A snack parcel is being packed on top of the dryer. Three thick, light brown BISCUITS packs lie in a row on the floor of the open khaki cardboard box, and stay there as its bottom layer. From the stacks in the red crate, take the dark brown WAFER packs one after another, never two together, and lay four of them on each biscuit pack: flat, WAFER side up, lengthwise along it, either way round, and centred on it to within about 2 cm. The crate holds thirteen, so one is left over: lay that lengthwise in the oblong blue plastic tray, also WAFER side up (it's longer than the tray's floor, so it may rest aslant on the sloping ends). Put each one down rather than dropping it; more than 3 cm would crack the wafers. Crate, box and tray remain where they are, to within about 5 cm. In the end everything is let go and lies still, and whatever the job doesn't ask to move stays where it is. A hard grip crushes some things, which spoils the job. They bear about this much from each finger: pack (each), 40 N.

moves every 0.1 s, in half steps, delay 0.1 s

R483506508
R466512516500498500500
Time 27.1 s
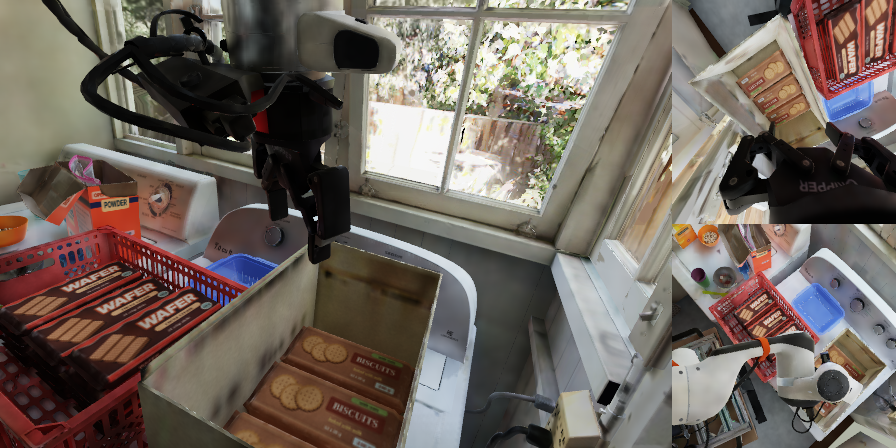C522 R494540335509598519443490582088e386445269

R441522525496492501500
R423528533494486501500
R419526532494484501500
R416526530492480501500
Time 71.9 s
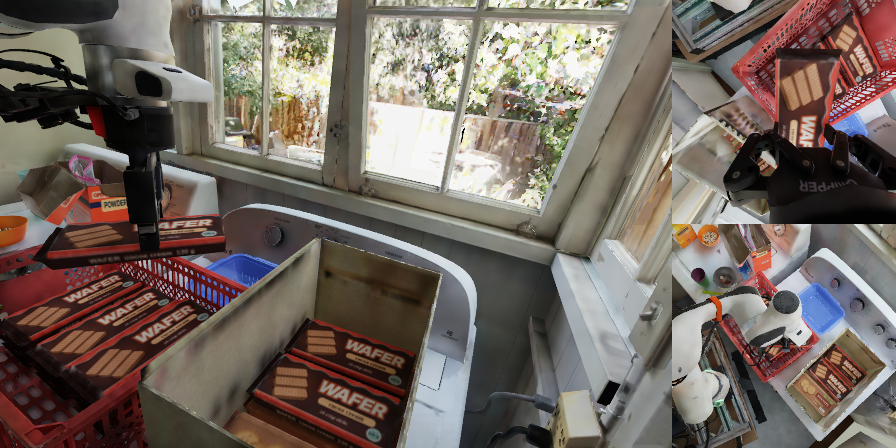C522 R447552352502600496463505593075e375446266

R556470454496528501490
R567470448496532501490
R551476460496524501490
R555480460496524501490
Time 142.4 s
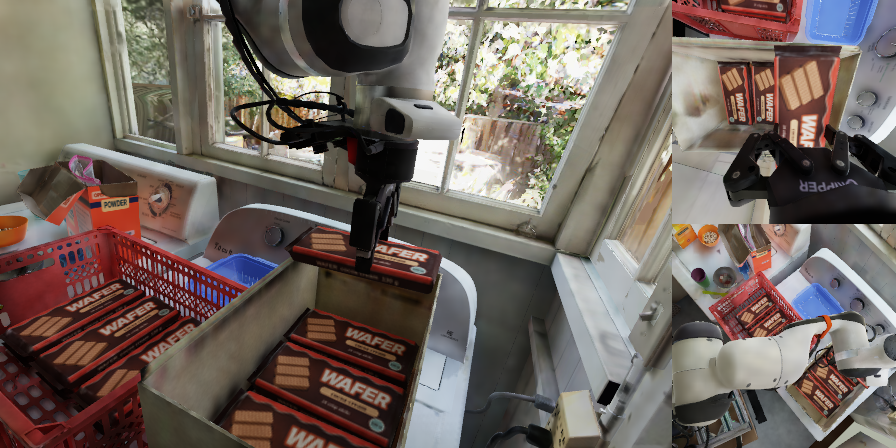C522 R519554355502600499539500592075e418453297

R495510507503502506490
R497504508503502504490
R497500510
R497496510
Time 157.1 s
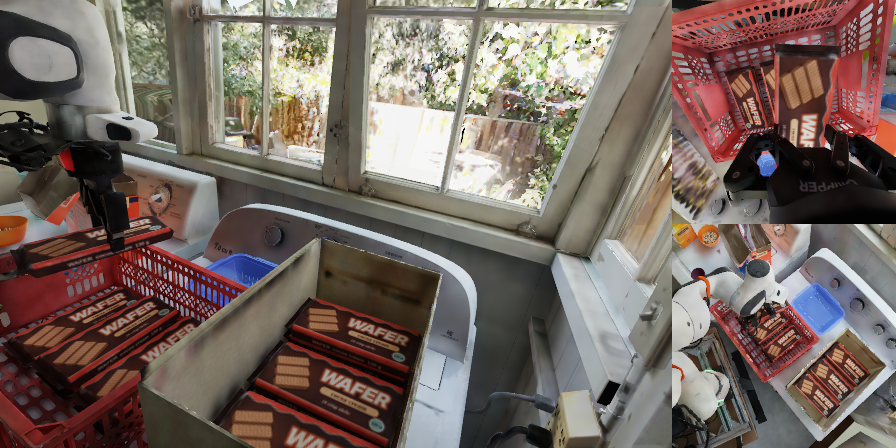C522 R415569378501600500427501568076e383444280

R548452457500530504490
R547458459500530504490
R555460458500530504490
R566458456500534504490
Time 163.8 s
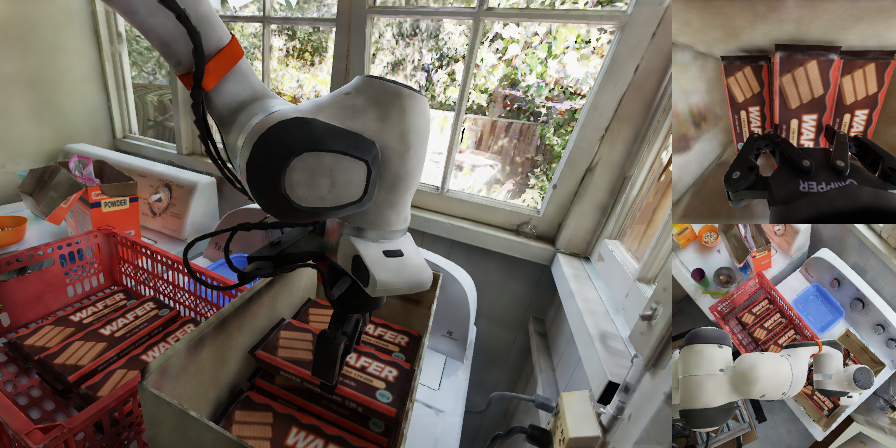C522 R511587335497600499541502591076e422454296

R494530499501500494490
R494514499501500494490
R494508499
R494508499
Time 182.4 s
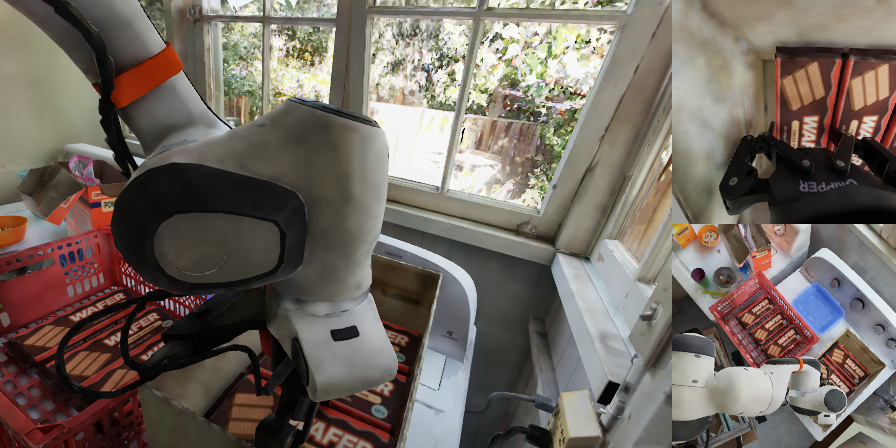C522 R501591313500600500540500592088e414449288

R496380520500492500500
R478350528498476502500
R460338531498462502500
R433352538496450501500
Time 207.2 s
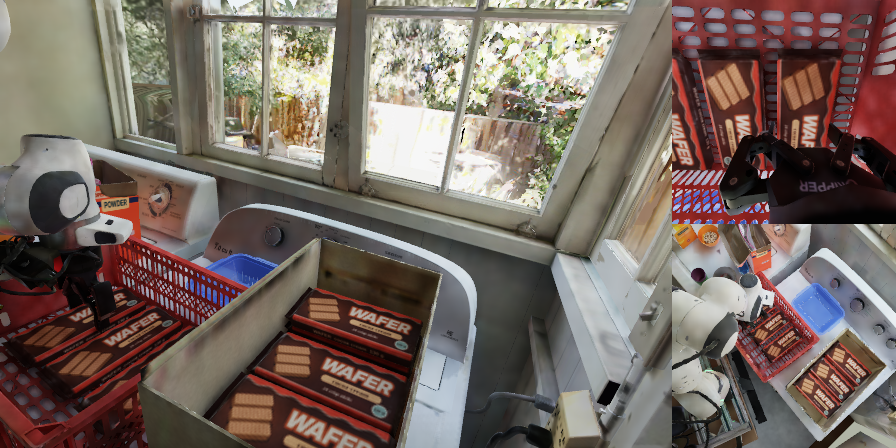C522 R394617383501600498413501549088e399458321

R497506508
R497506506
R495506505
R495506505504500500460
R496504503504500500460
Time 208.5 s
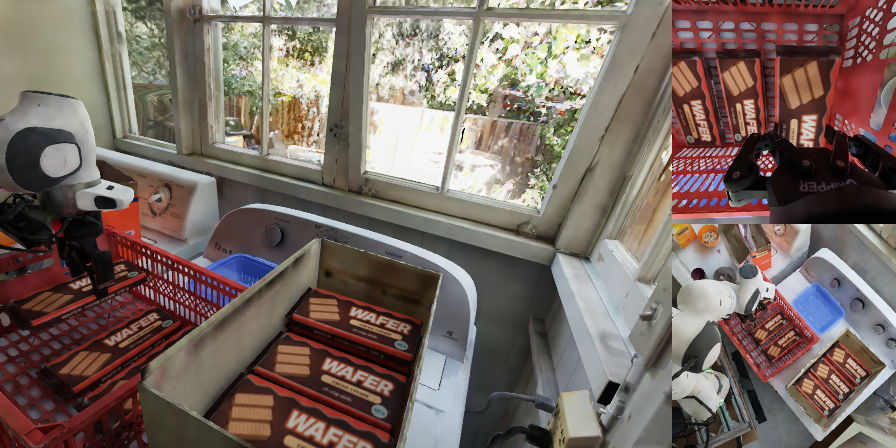C522 R395599387500600500414500551075e394450307

R545370449
R566366442498514502490
R582360440500528502490
R599366436500540502490
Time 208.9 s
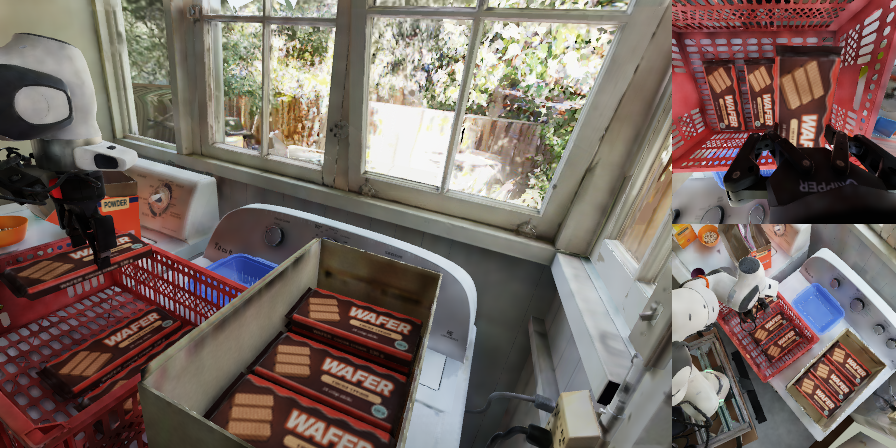C522 R402581384501600500417501555075e387445290

R605376432502546502490
R597402435502544502490
R584422442500542502490
R573438448500538504490
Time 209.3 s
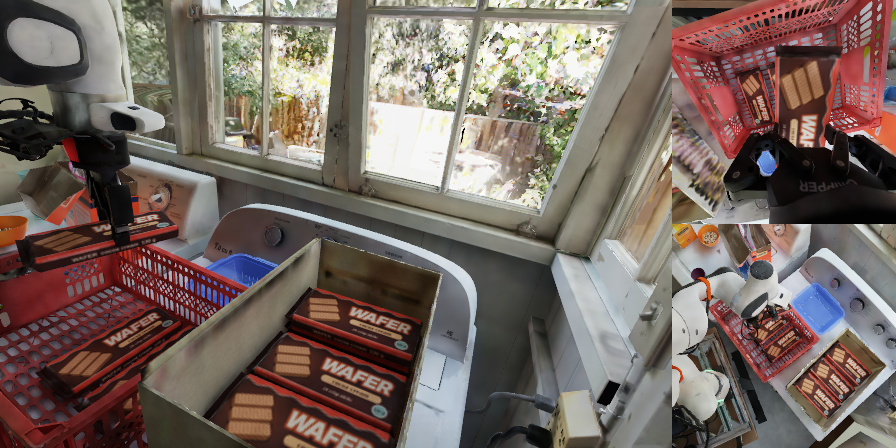C522 R419565376501600500430501572075e382444276

R547456461500528504490
R551462466500528504490
R557464465500530504490
R569460460500532504490
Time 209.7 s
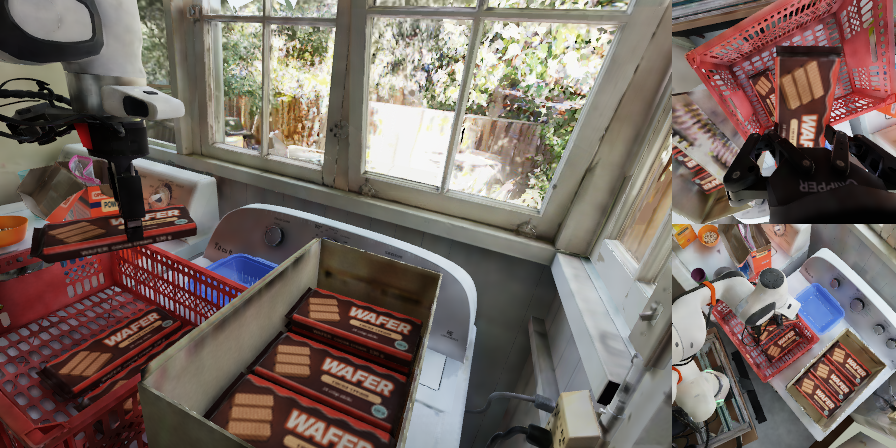C522 R429560371501600500443500582075e380445272

R556464467500526502490
R561466463500526502490
R565468462498528502490
R576468457498532502490
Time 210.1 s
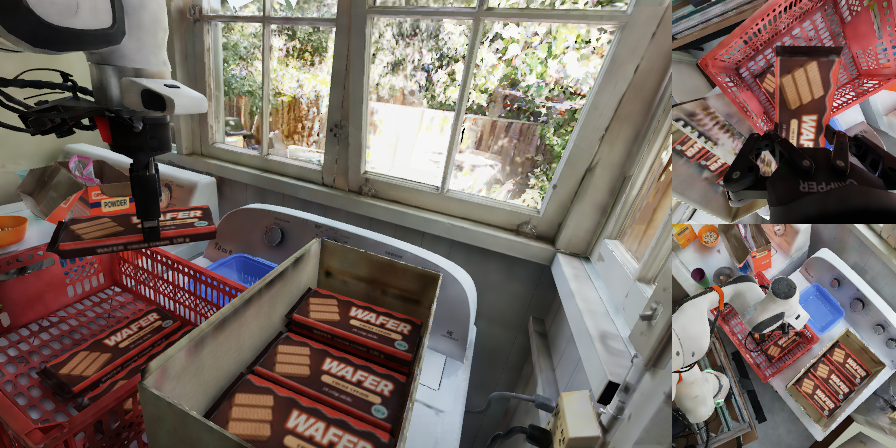C522 R439556366500600501456499590075e380445272

R561472463498524500490
R563474463498526502490
R567478464496528501490
R577478461496532501490
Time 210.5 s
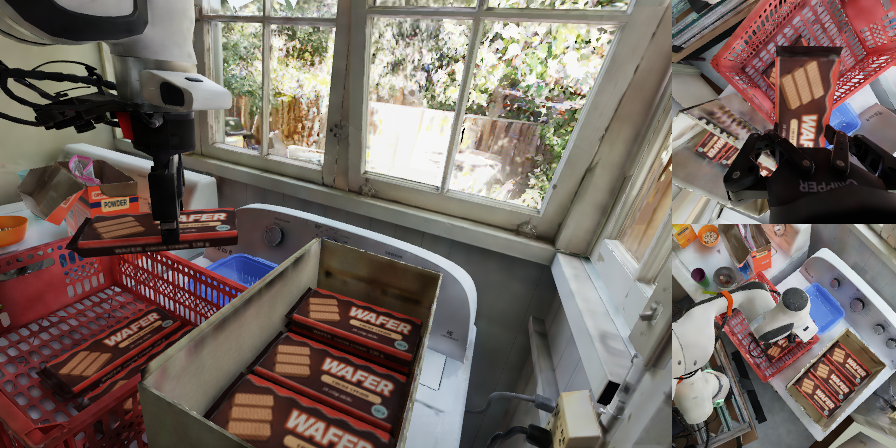C522 R449554361501600501469499595075e380445272

R564482470496524501490
R566486468498524504490
R570490468498526504490
R581490464498532504490
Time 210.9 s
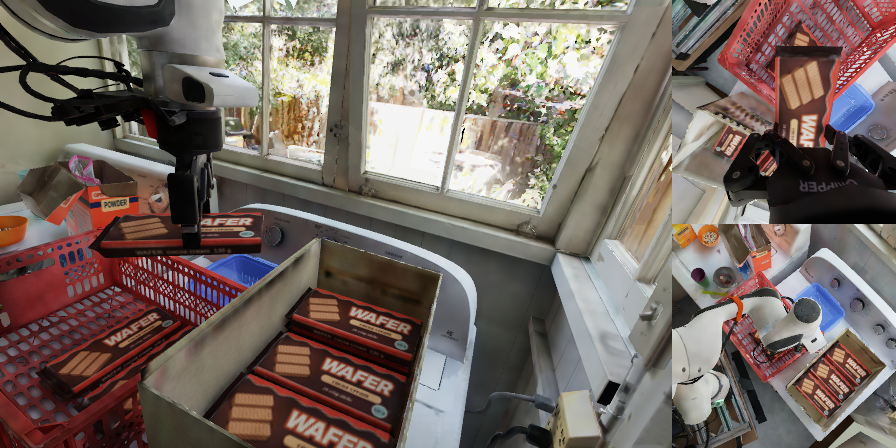C522 R460552357501600501483499599075e382444274

R564490470498524504490
R568492470498526504490
R570492470496528503490
R581492466496532503490
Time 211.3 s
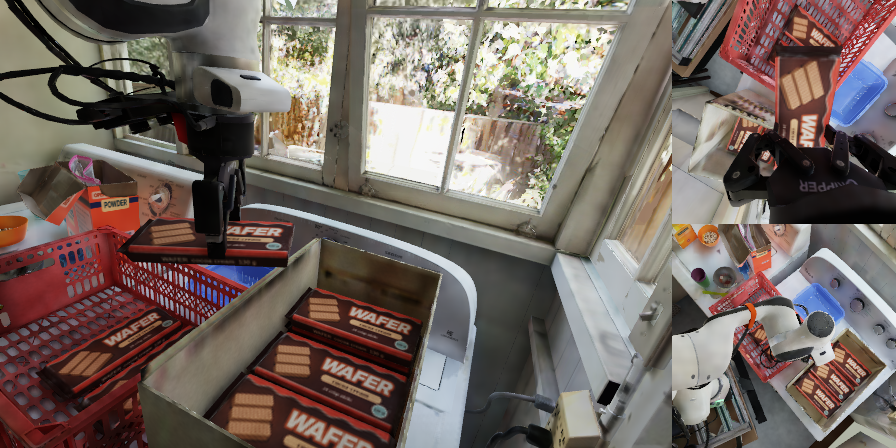C522 R471552352501600501497499600075e385444276

R564492472498524504490
R568494472498524504490
R572494471498526504490
R581494466498530504490
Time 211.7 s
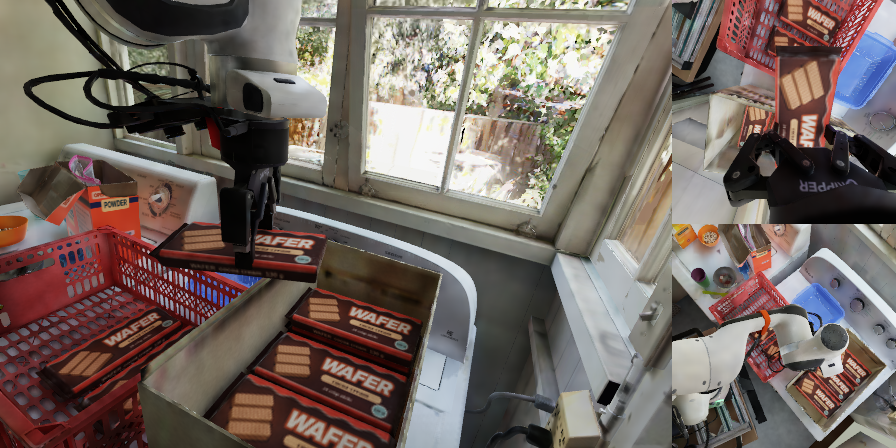C522 R481551347501600501512499599075e390444279

R566494474498524504490
R568496472498526504490
R572498471498528504490
R576498469498528504490
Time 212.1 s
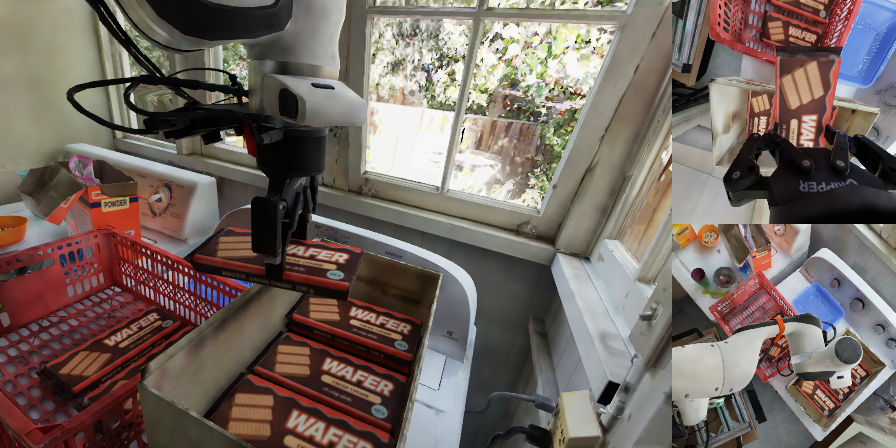C522 R492552342502600501526499597075e395445282

R566498474497522506490
R557500477497516506490
R547500482499512506490
R540498487500508504490
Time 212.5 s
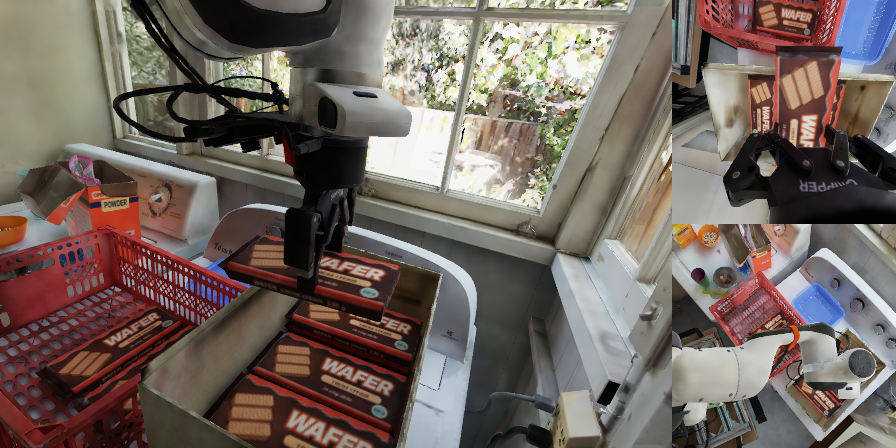C522 R502552338502600500537499593075e401446285

R532498488500506504490
R525496491500504504490
R519496494
R513500496
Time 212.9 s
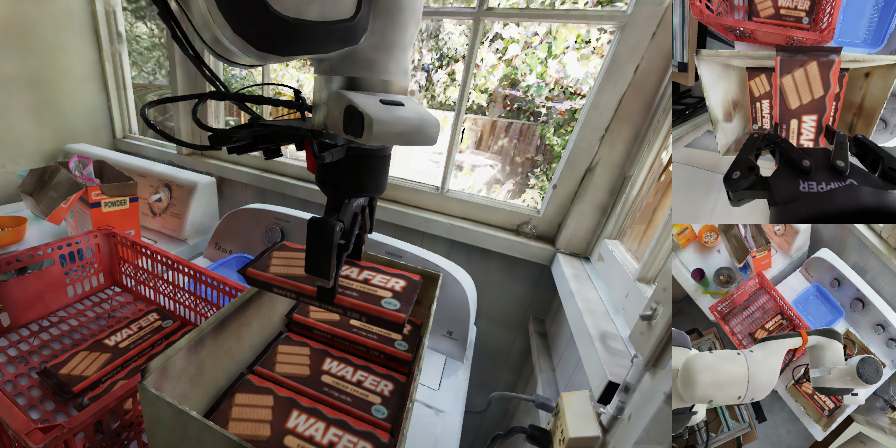C522 R508553336502600500540500592075e405446286

R508504497
R506508497
R506510497
R506508499
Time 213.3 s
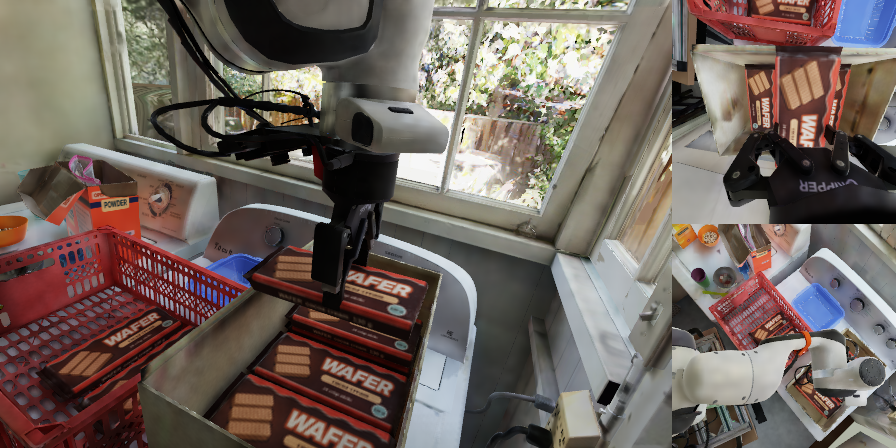C522 R509555335501600499541500591075e406447287

R504502500
R504498502
R504494502
R504494502
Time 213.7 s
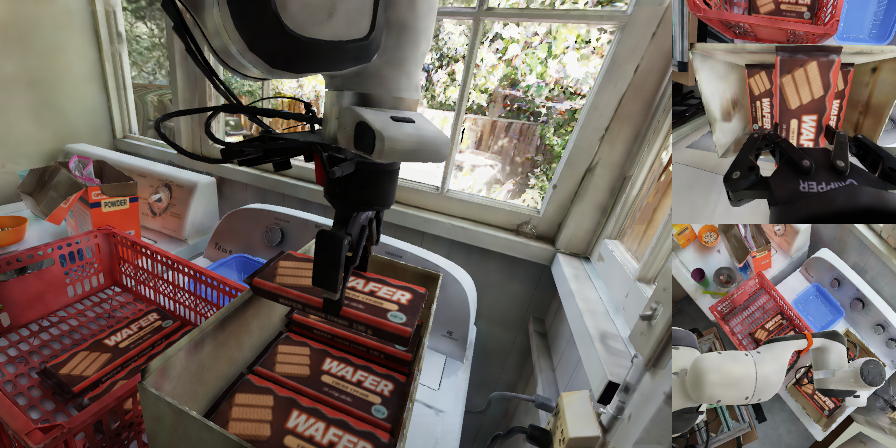C522 R509556335501600498541501591075e407447288

R504494502
R502496502
R500498504
R498500504
R495500505
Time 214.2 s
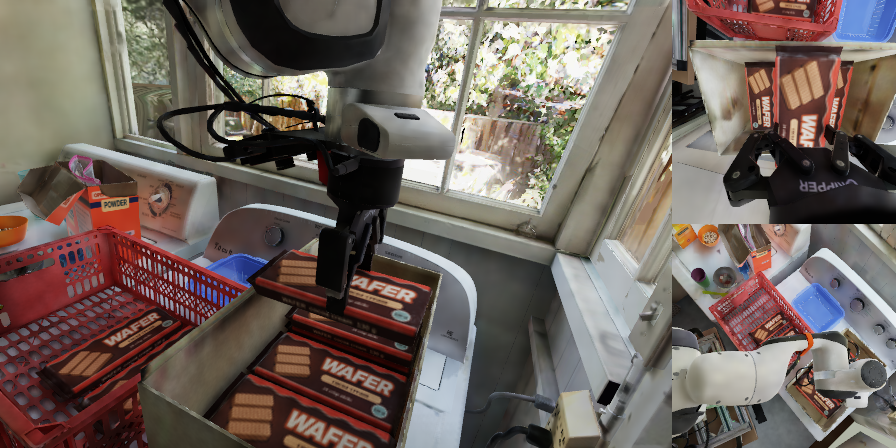C522 R510555334501600499541501591075e407447288

R496500503
R498500504
hold
hold
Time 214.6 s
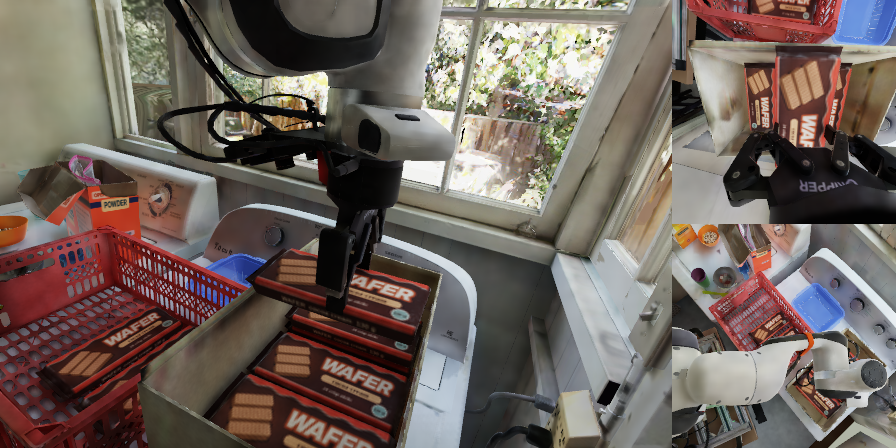C522 R510555335501600500540500592075e408447288

hold
hold
R500512500
R502526500
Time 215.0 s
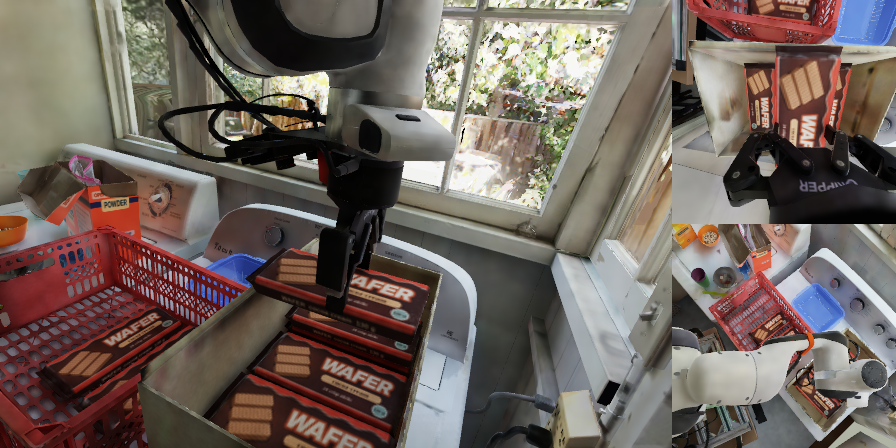C522 R510556335500600500540500592075e408447288

R504554502
R508578503
R510570503
R506580503
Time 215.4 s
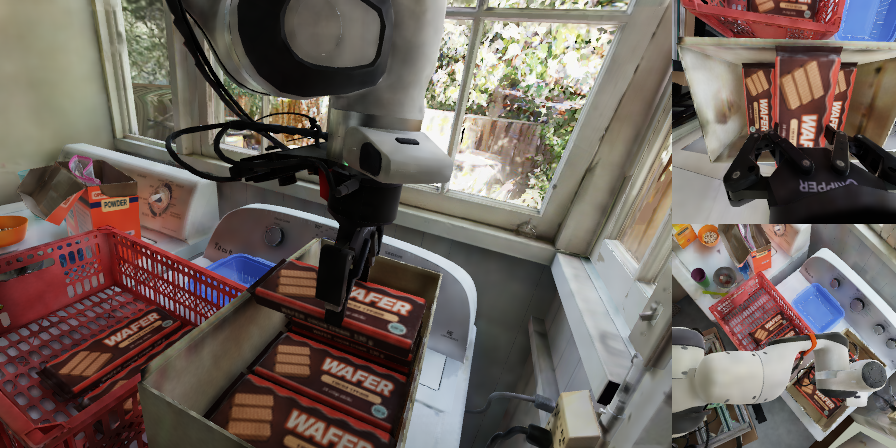C522 R510562336499600499540502591075e411448290

R504586500
R502578500
R498578498
R496578498
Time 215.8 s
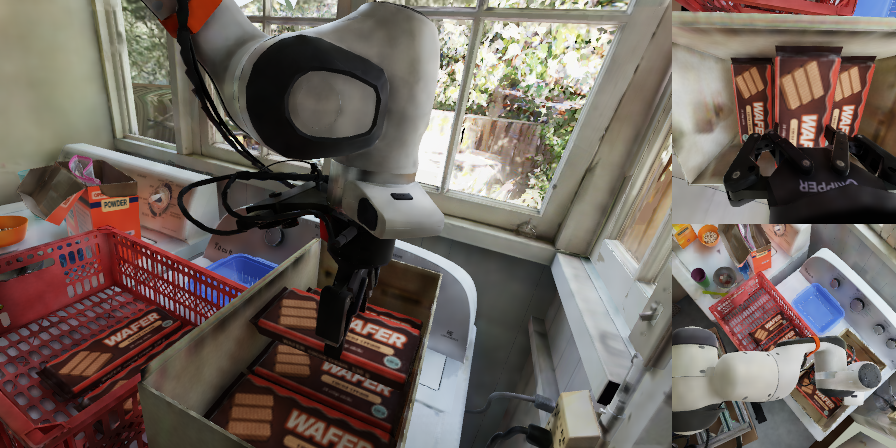C522 R511573336498600499540502591075e416451293

R494568497
R492558497
R492540497
R492526497
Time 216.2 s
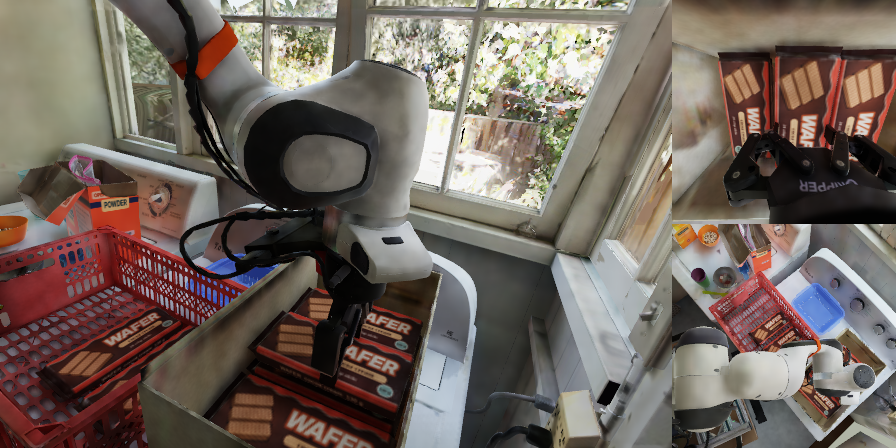C522 R511583335498600499541502591075e420453295

R494514499
R494506499
R494506499
R494506499
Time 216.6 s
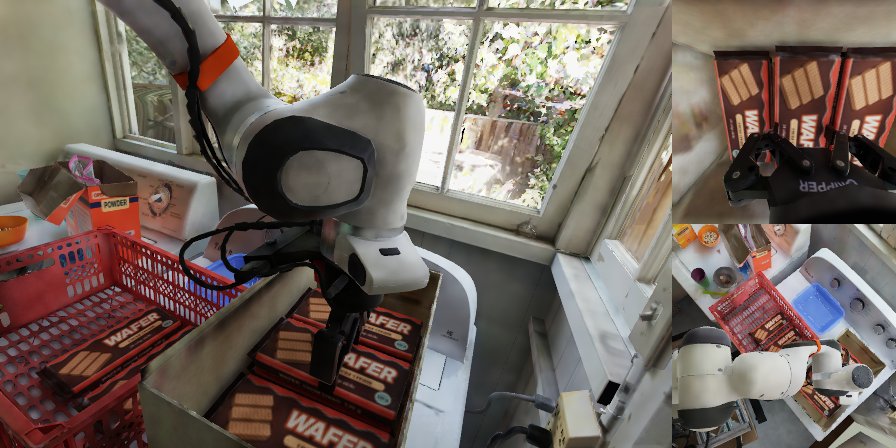C522 R510585335498600499541502591075e421454296

R492508499
R492508499
R492506497502502496514
R492504497502502498513
R492482497502502498513
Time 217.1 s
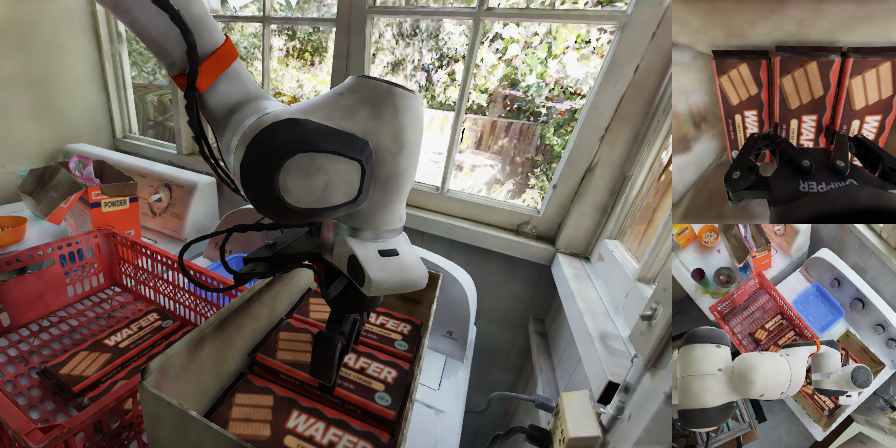C522 R511586335499600499541501591078e421454296

R492458497500500498507
R490414499500498498500
R484376500500494500500
R459360505498482500500
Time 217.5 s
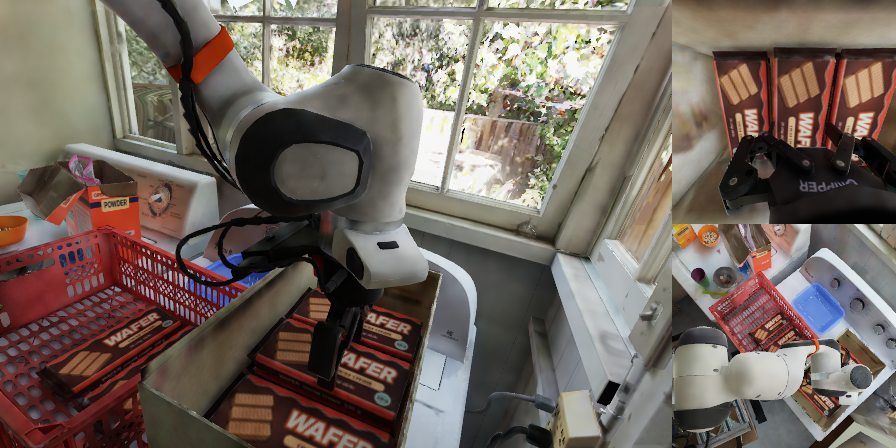C522 R511582336500600501541499591088e419452294

R442356513498472500500
R423384519496466500500
R411412519494464501500
R405438517494464501500
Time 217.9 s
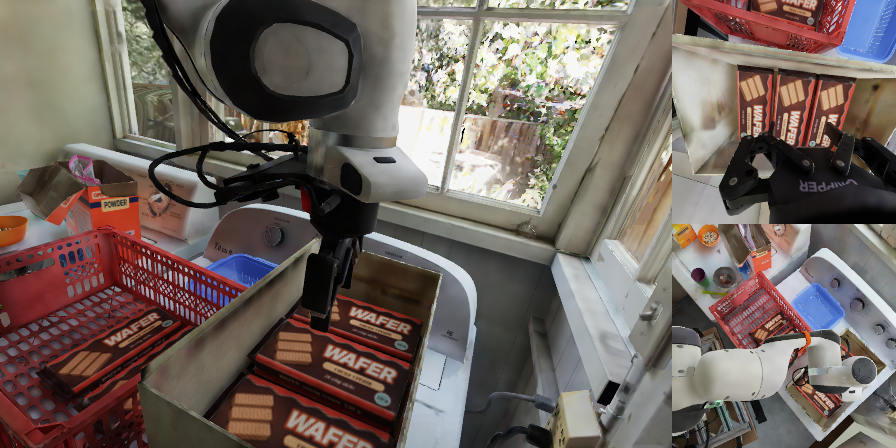C522 R505563340500600503529497596088e407447289

R401458516494464501500
R401468516494464499500
R399474516494464499500
R421478506494472497500
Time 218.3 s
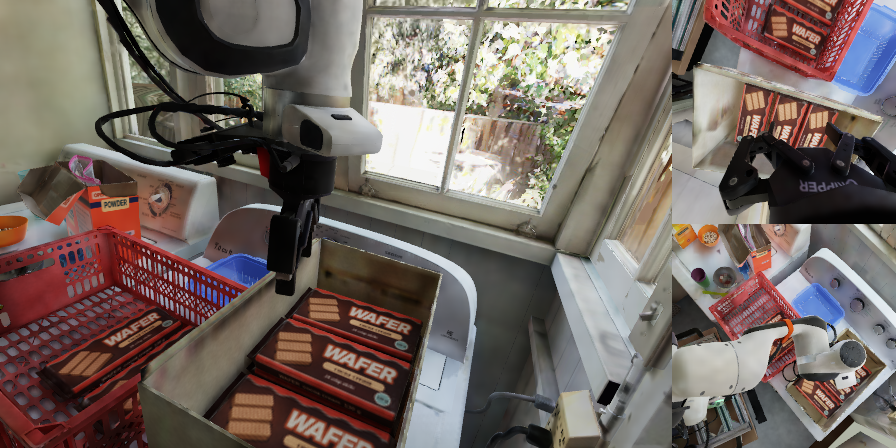C522 R491557346499600503512498599088e398445284

R421484506494472497500
R419486506494470497500
R410490511494466499500
R427490507494474497500
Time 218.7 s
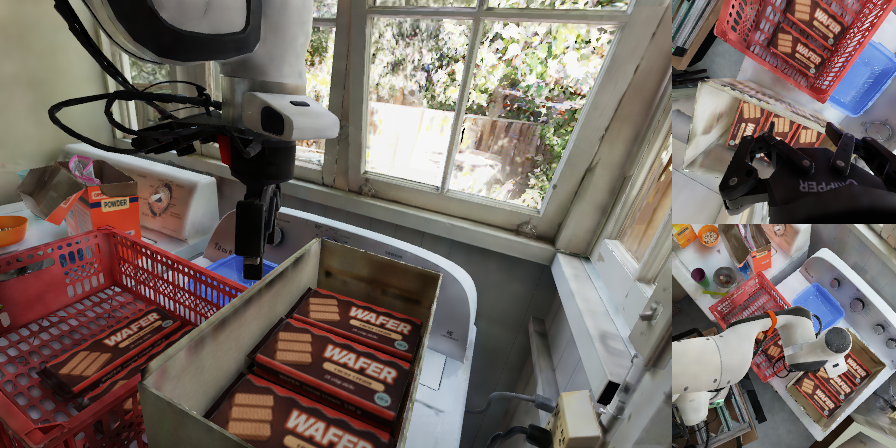C522 R480556350499600502497498600088e392444281

R424492509494474497500
R420494510496472498500
R411498515496468498500
R428496511496474498500
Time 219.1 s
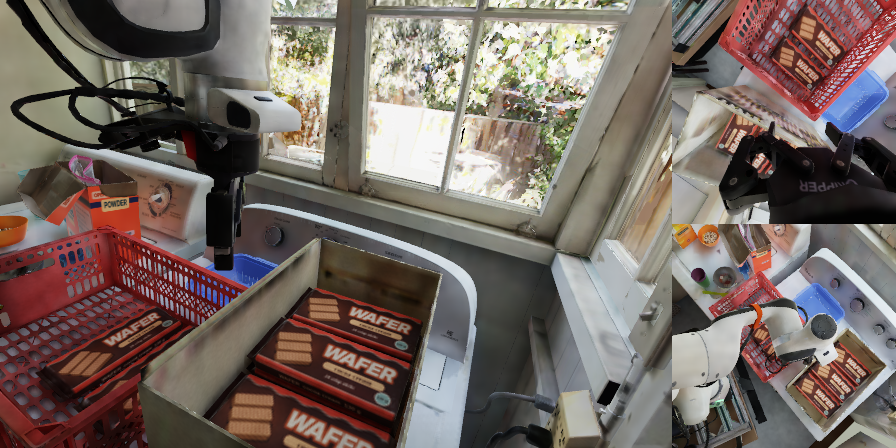C522 R469556353499600501483499599088e387444278

R426500515498474498500
R425504517498472498500
R417508522500468498500
R433506520500474498500
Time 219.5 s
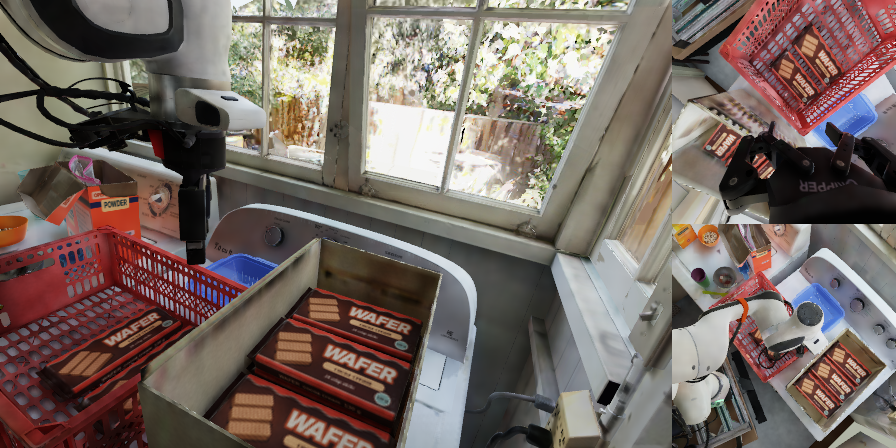C522 R457558357499600499469500595088e383444276

R431510522502474498500
R429516523502472498500
R420522528502468498500
R435518522502476498500
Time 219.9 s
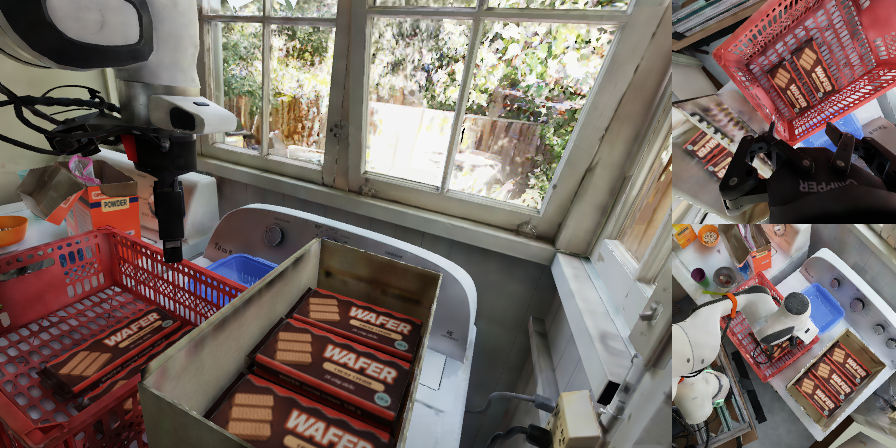C522 R447561360499600499456501590088e382444274

R437524522502474498500
R437530522502472498500
R430540526502468498500
R443532521502476500500
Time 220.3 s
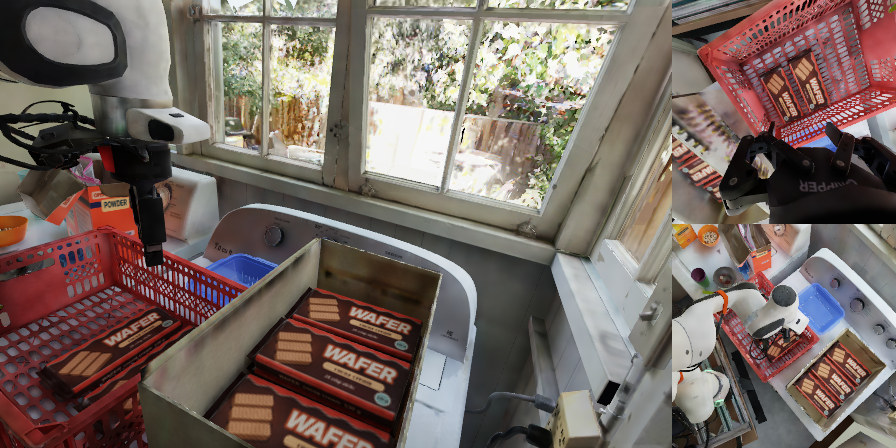C522 R437566364500600499443501582088e381444274

R447544522502474500500
R451554524502472500500
R448566526502468500500
R457556523500476500500
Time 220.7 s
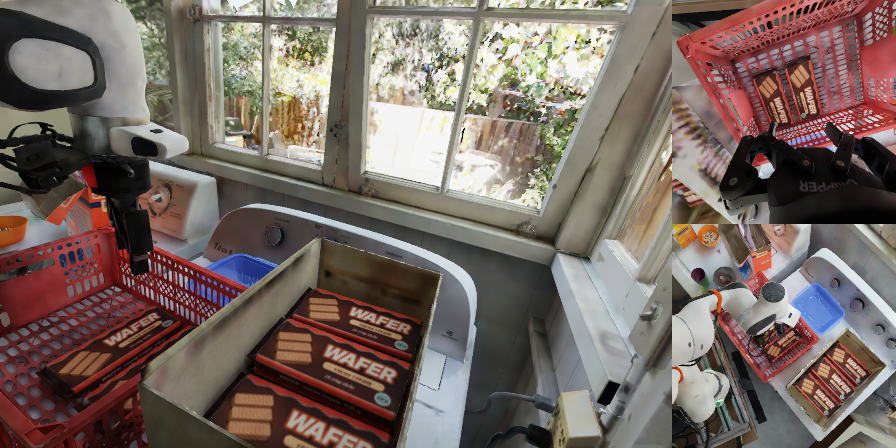C522 R428572366500600500432500574088e382444276

R461564521500474502500
R465570522500472502500
R465580522500468500500
R472566519500474500500
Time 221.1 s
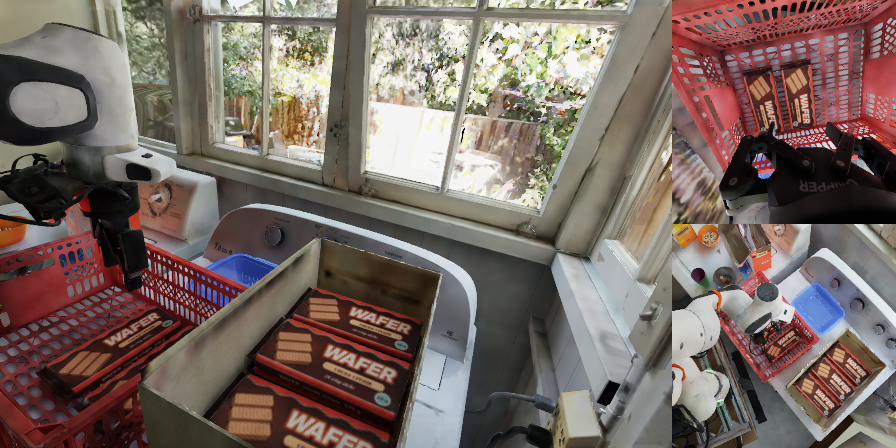C522 R422582369500600500423500564088e386444283

R478574515500476500500
R484578514498478498500
R488584515498478498500
R488574513498482500500
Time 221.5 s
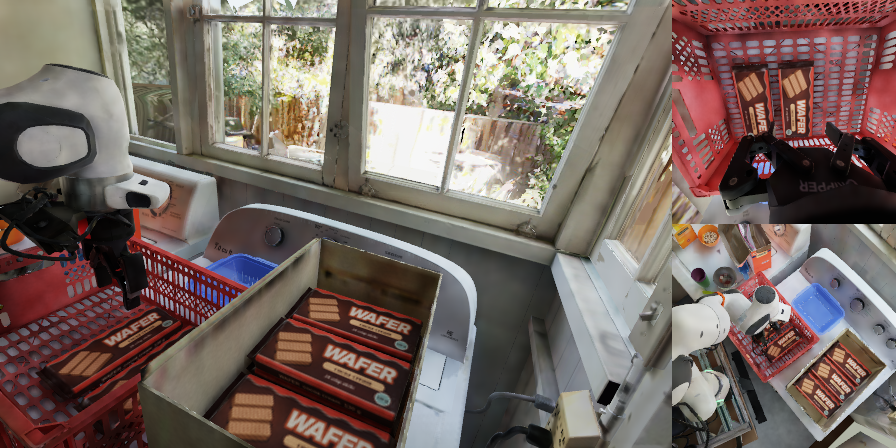C522 R419593370500600500416499555088e391446292

R492568513498488500500
R497558512500492500500
R500550514
R504544515
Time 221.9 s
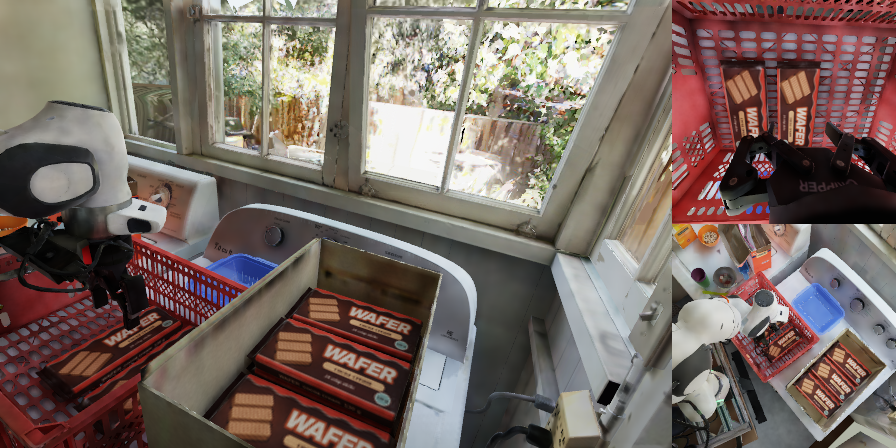C522 R417603370499600500413499549088e397448301

R508536513
R510524513
R510520513
R508518513
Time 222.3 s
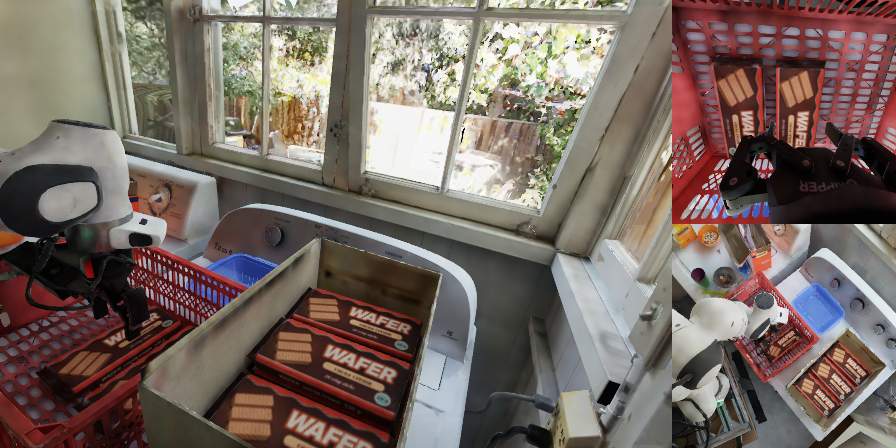C522 R416608370498600500412499548088e400450306

R508520513
R506520513
R506522513
R506516513
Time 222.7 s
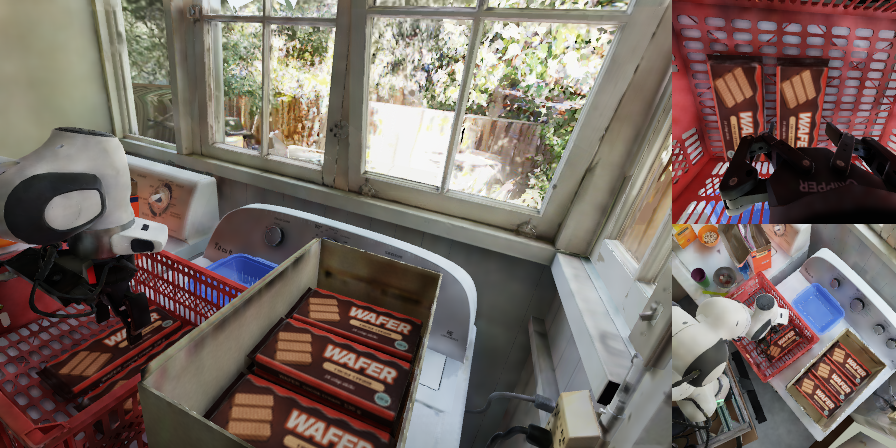C522 R417611370498600500412499548088e402451308

R504512515
R504506515
R504502515
R504500513
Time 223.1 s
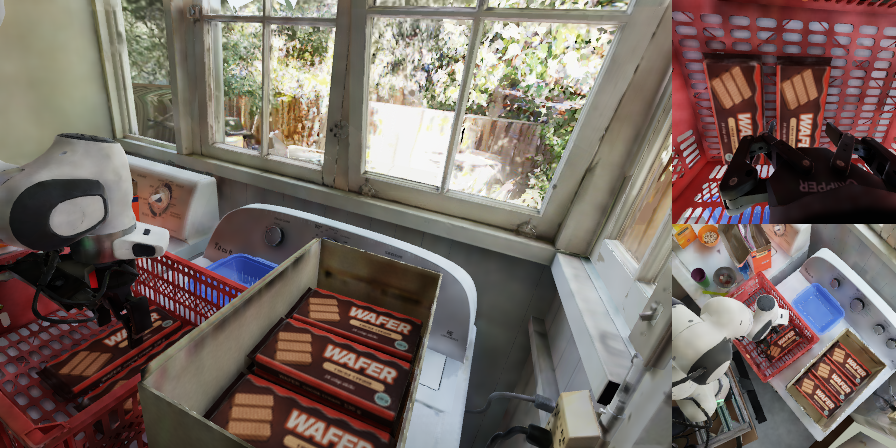C522 R417612370498600500412498548088e403452310

R504500513
R503502510
R501502506
hold
